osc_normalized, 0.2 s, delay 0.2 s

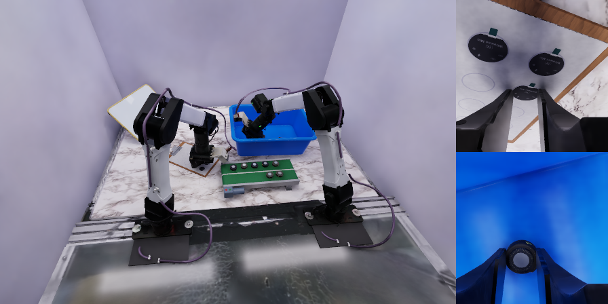R 405 -60 24, 12 55 -83, 97 -25 -2, 28. L 288 197 16, -1 1 -100, -99 16 1, 24. Camera -386 112 710, 73 -6 -68, -8 -100 0

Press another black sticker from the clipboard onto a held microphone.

[0.008, 0.001, 0.006, -0.009, -0.009, -0.001, 0.67, 0.002, -0.002, 0.000, 0.000, 0.000, 0.000, 0.71]
